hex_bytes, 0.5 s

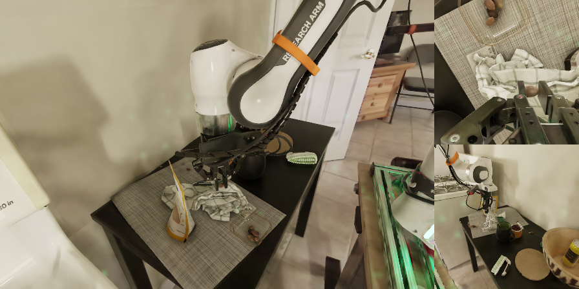R -10 421 469, 2 100 -1, -95 1 -31, 21. Camera 542, -2 54 84, 100 4 0

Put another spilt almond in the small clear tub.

A9376D9307FB7EB59FFFE
